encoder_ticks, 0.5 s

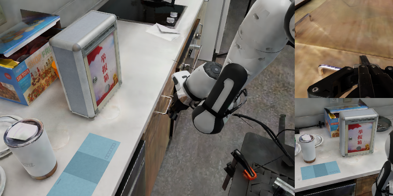R joints -7 44 -3 -124 -7 196 -21, 630 -101 69, 45 -8 -89, -29 93 -23, 1. Camera 290 518 808, 43 -59 -68, -81 -59 0
1971,2544,2009,632,1972,4282,1805,1

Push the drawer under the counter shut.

1968,2551,2015,656,1960,4272,1822,0
